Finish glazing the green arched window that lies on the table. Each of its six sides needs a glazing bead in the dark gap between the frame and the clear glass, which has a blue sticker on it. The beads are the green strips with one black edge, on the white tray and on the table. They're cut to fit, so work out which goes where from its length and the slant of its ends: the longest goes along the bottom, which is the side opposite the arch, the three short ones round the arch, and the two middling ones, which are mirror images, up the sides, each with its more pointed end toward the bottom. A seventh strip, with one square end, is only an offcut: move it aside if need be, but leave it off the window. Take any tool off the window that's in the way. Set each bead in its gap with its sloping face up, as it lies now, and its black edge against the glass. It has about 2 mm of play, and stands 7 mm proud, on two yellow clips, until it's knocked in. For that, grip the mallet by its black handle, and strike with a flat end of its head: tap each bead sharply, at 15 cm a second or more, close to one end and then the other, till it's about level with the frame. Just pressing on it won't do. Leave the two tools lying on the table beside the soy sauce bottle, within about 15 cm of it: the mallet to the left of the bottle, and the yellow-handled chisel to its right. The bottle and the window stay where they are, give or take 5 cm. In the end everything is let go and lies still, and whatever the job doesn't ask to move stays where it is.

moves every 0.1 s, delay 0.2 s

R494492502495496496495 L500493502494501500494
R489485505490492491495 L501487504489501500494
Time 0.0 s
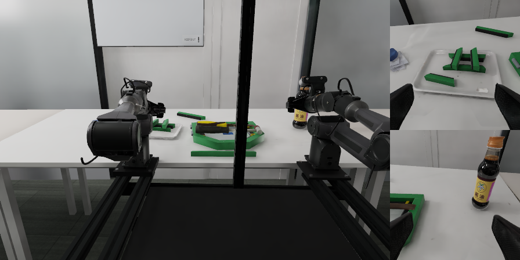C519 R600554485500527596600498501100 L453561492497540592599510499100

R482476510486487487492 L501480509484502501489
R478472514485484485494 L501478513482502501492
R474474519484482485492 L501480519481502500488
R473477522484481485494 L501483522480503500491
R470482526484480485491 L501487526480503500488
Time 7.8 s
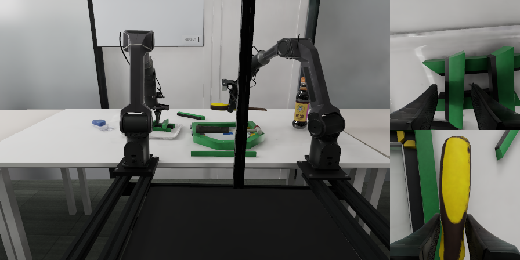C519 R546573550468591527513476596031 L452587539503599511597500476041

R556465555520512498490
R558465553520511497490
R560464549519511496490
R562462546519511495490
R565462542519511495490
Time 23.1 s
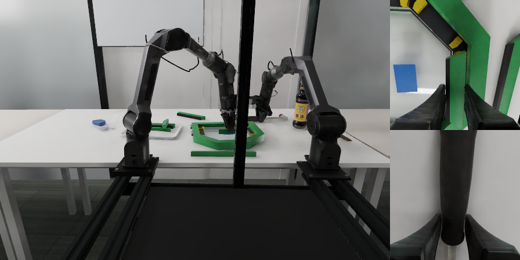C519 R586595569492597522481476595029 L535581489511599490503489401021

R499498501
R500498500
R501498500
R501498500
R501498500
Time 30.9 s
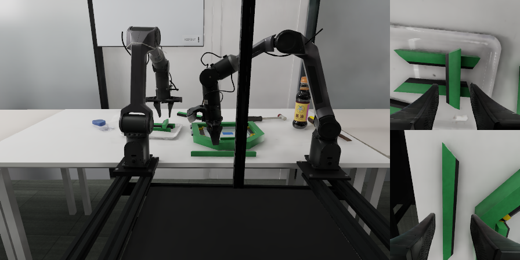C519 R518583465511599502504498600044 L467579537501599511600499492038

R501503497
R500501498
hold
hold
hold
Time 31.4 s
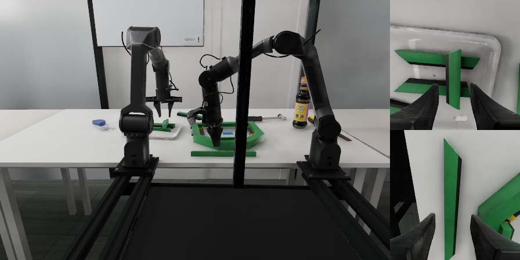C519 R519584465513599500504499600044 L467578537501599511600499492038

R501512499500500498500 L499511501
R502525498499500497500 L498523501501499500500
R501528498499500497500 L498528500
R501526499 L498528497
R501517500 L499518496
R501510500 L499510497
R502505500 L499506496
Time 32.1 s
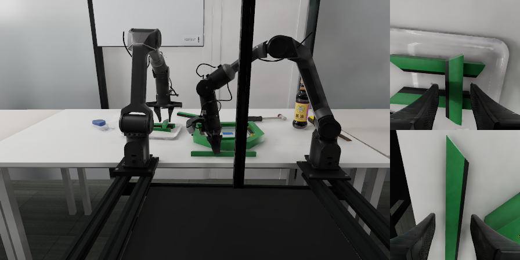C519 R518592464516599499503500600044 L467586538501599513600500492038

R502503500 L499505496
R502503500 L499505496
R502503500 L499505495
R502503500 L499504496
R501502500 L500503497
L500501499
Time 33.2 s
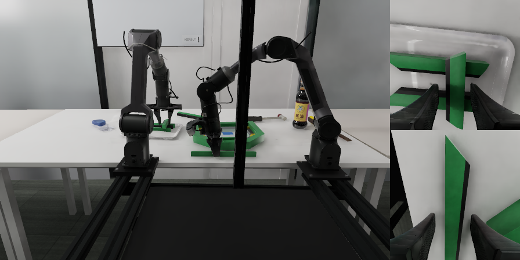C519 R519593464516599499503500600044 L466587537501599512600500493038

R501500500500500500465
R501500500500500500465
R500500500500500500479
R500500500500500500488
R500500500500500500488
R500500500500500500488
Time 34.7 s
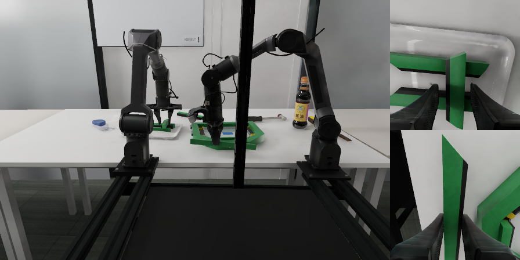C519 R519580467506600502517497598022 L466587537501599512600500493038

R515480543502555508490
R515483543501556508490
R514485542500556509490
R513488542499556509490
R511489543499556510490
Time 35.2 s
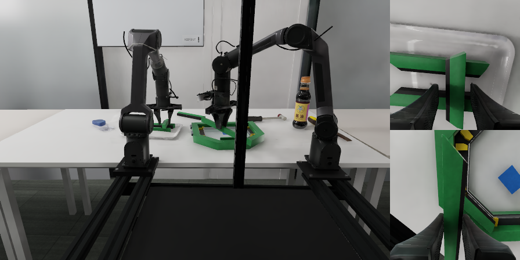C519 R526574484500600503581498559022 L466587537501599512600500493038

R510490544498555510490
R508491546498555511490
R507494547497555511490
R508497547496556511490
R509500547495556510490
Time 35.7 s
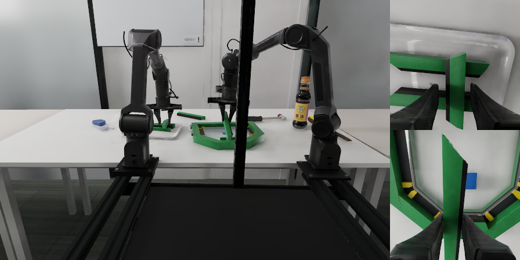C519 R533573501492600503598508484022 L466587537501599512600500493038

R509501547495555510490
R508503546494554510490
R508504545493552510490
R506508537495542508490
R504511530496532506490
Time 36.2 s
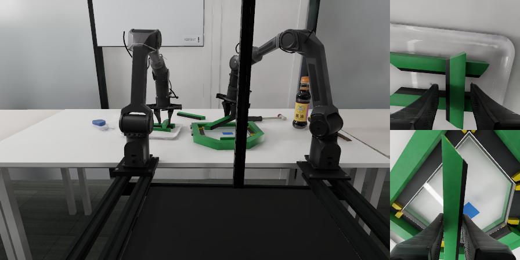C519 R538577518485599504557512419022 L466587537501599512600500493038

R500511519499518504490
R497510512500509503490
R496504508502503503490
R497500505
R499497503
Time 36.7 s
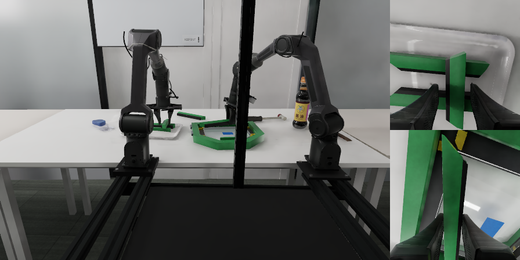C519 R540583524482598504531510406022 L466587537501599512600500493038

R500497503
R500497502
R500496502
R499497502
R499497502
R499497501
R500497501
R499497501
R499498501
R499498501
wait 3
R501501501
R503504501502501501490
R505506501
R507509500503501501490
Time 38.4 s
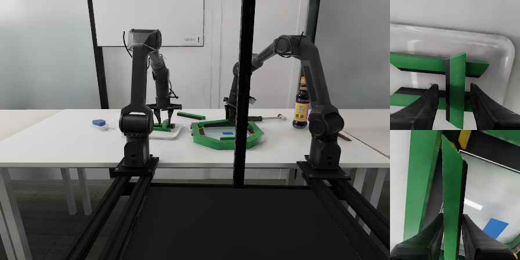C519 R540583525481598506530512406022 L466587537501599512600500493038

R507509499
R505510498
R503511498
R502512497498500499490
R502513497
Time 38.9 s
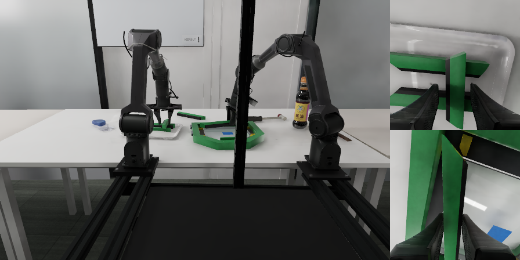C519 R541585526479597510529516406022 L466587537501599512600500493038

R503513496
R502510499497503499490
R502507502497507499490
R502506502497507499490
R501505504498508499490
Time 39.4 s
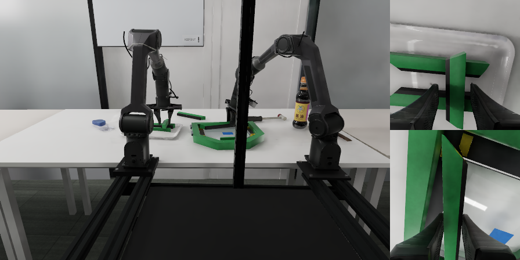C519 R541586526479597509528515405022 L466587537501599512600500493038

R501505506498507499490
R501506505498507499490
R501507506499507498490
R502507507499508498490
R502506505499506498490
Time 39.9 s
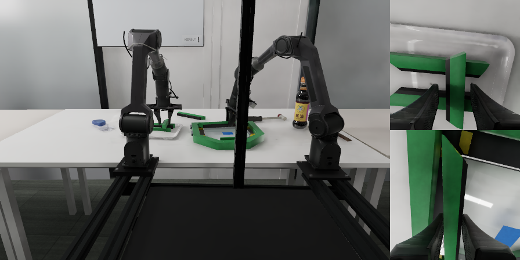C519 R540586528479597511518515403022 L466587537501599512600500493038

R501506505498507498490
R500507505498507498490
R500507506498509498490
R501508505498509498490
R502508504497506497490
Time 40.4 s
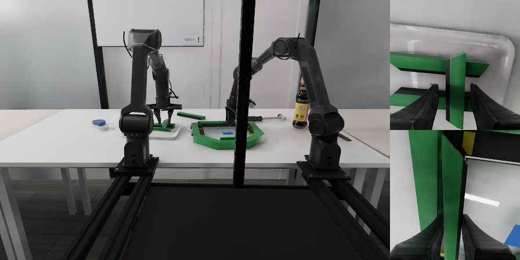C519 R540587531481597513508515401022 L466587537501599512600500493038

R503507503496502497490
R502504503497500498490
R502503502499499499490
R502504502
R502504502
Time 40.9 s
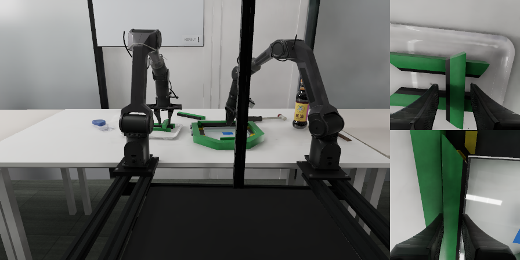C519 R540587533482598512504512401022 L466587537501599512600500493038

R502504502
R502504502
R502504502
R502504502
R501504501
R501503501
R501503501
R501503501
R501503501
R501502501
R501502501
R501502500499501499490
R502502499
R502503500
R502503501500500499490
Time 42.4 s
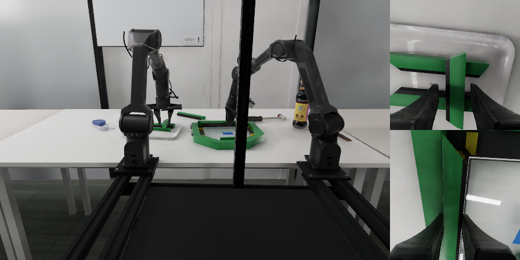C519 R540587533482598511504512401022 L466587537501599512600500493038

R502503501
R502503501
R502503501
R502503501
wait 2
R501500500500500499514 L500500500500500500471
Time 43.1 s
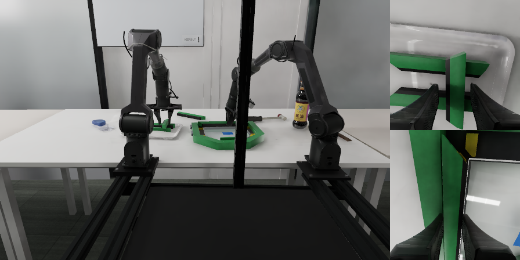C519 R540588533483598510504511401022 L466587537501599512600500493038

R501500500500500499513 L500500500500500500471
R501500500500500500509 L500500500500500500484
R500500497 L500500500500500500489
R499500496 L500500500500500500489
R499500496 L500500500500500500489
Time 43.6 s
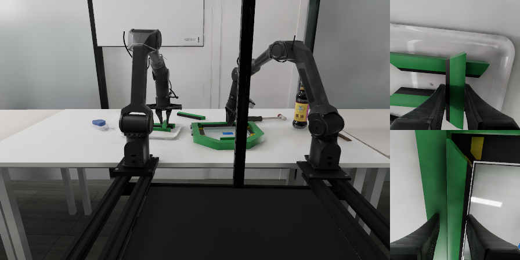C519 R541588534483598512504513401033 L466587537501599512600500493021

R499500496
R499500496
R503487495 L501487500
R506473493499499499500 L502473499
R529470481498498497500 L524467491500504499490
R550472470498497495500 L546467483500508498490
R566479462497496494500 L565476475499511498490
R573486458496496493500 L574482471499512497490
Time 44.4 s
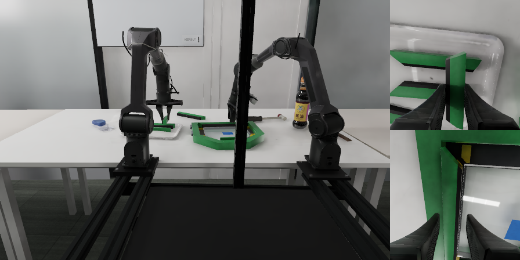C519 R547580529484598510504511401033 L472580535502599511599499490021

R574488458496495493500 L576486470499512497490
R574488457496494492500 L576488470499512497490
R573487457496494492505 L577490470500512496490
R573487456496494492505 L577492469499511496490
R567489460496494493500 L577497469499511496490
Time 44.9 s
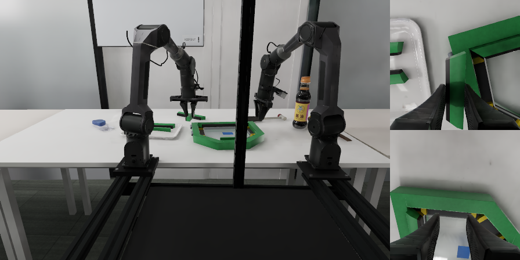C519 R576574512492600504509505400035 L502575522507599509596496471021

R560490464496494494500 L577500468498511496490
R547493471497495495500 L577503467498511496490
R536494476497496496500 L577504467498512496490
R521497485498497497500 L576506467499512496490
R511498491499497498500 L575507468499511496490
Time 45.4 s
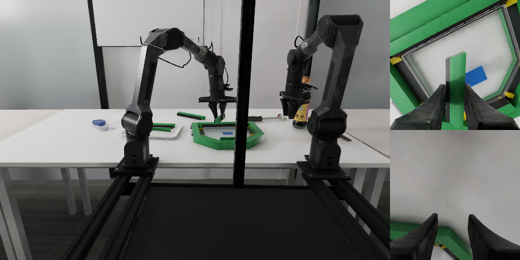C519 R599570499498600500513500401037 L533575510513599506589492455021

R505499495 L554516476499508497490
R503499496 L534524484499505498490
R503500497 L515524492
R502500497 L509519498
R502500497 L505510499
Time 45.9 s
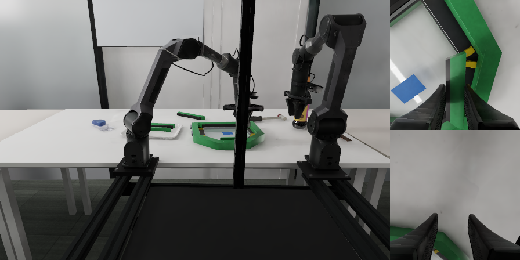C519 R601570497499600499515500401037 L552583500514599503583490445021

R501500498 L504505498
L503502497
L503501497
L503501497
L503501497
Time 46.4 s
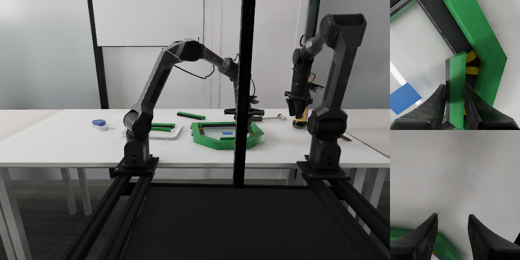C519 R601570497500600499516499401037 L553585501515599504583489445021

L503501497
L502500498
hold
hold
hold
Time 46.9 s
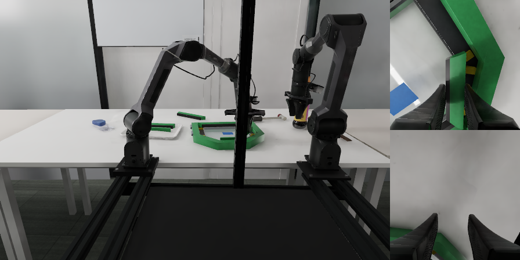C519 R601570497500600499516499401037 L554585500516599504583488445021

L500502499499501500490
L499505497
L499507496498503500490
L499508496499504501490
L500505495499506500490
L501503493500508500490
L501503491500509500490
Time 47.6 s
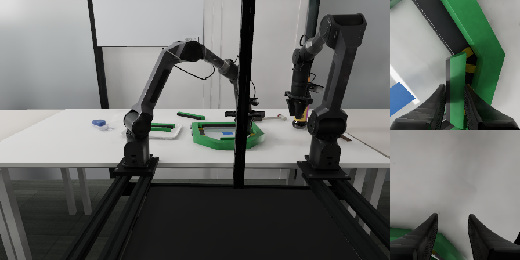C519 R601570497500600499516499401037 L554587499517599502582487444022

L501503489500510500490
L501503487500510501490
L501503486500510501490
L500503489499507501490
L499505491499504503490
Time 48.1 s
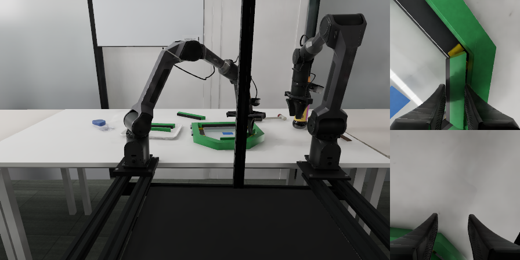C519 R601570497500600499516499401037 L555587496518598501575487435022

L498505494500501505490
L500502498501500504490
L502499500502500502490
L502499500
hold
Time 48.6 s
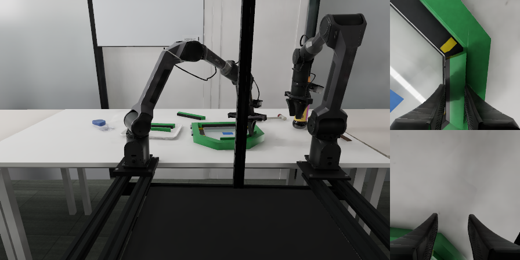C519 R601570497500600499516499401037 L555588494515599501573489433022

hold
hold
hold
hold
hold
hold
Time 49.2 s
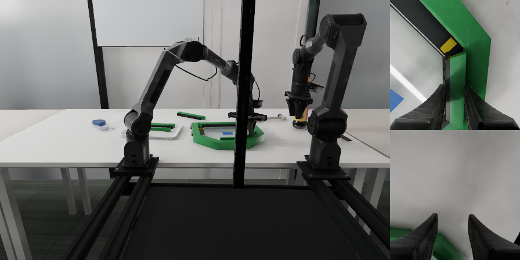C519 R601570497500600499516499401037 L555588494515599502573490432022

hold
hold
L501500500500500500514
L501500500500500500514
L500500500500500500510
L498501501
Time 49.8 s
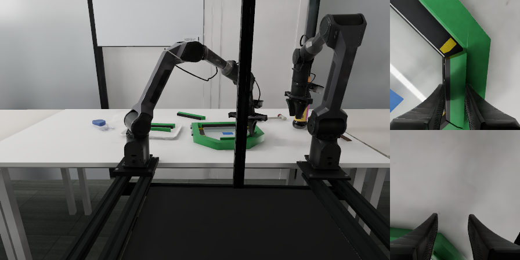C519 R601570497500600499516499401037 L556587494515599502573490432033

L497501502
L497501502
L497501502
L498501502
L494488502500498500500
L491474503499496501500
L466476512497480502500
L443482520495466503500
L426491527494455504500
L420497529494451505500
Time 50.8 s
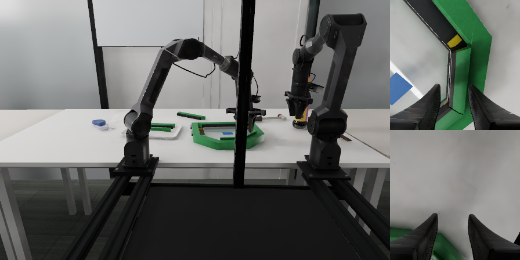C519 R601570497500600499516499401037 L548581497513599501583490445034

L421498529496450505500
L422498529497450504500
L422498529499451504500
L422498530500451504500
L422498530501451505500
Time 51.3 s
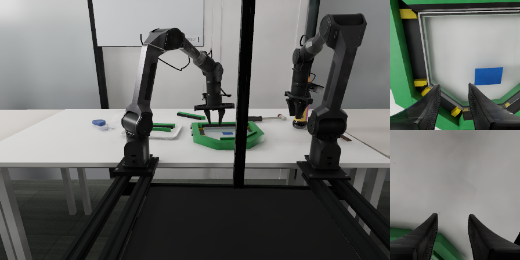C519 R601570497500600499516499401037 L515581509504600500599496514034

L421498530501451505500
L420499529502451505505
L419499527502451505505
L421499526503452505500
L422499525503453505500
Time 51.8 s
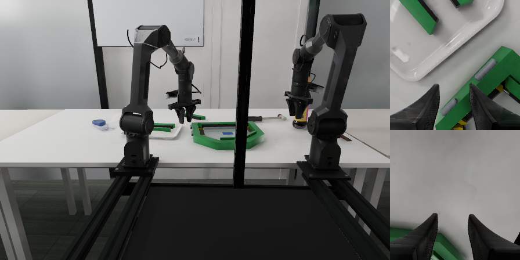C519 R601570497500600499516499401037 L484581523497600502566501575038

L435500522503461505500
L446501520503468504500
L466505512502480503500
L481509506501489502500
L492508503500496502500
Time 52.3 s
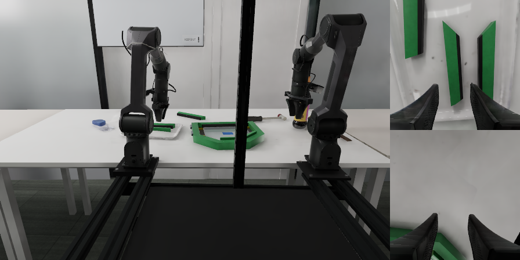C519 R601570497500600499516499401037 L459581532491600502519499598038

L496505502
L497502501
L497501501
L498501501
L498501501
